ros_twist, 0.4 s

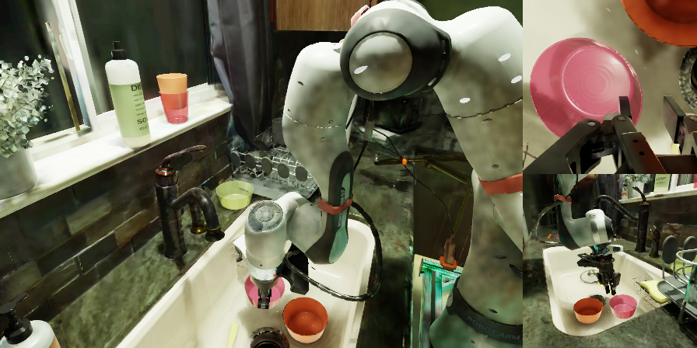R 448 13 -144, 12 -25 -96, -38 89 -27, 33. Camera 180 533 521, 42 -79 -45, -88 -47 0

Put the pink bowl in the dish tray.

twist: {linear: {x: 0.013, y: -0.019, z: -0.077}, angular: {x: -0.02, y: -0.03, z: 0.00}}
gripper: {position: 0.032}
